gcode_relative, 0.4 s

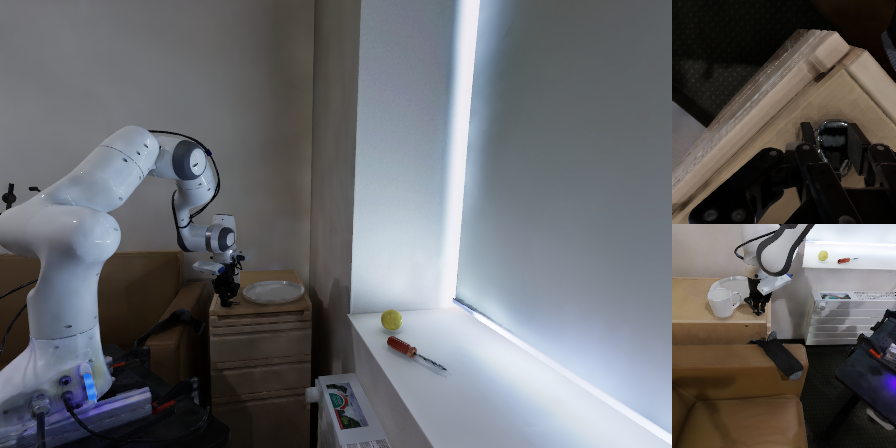R 585 295 58, 0 0 -100, -8 100 0, 30. Camera -214 -837 553, 79 60 -13, 61 -80 2

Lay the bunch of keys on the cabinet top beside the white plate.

G91 G1 X-0.9 Y-0.5 Z0.6 A0.0 B0.0 C0.0 S50.0
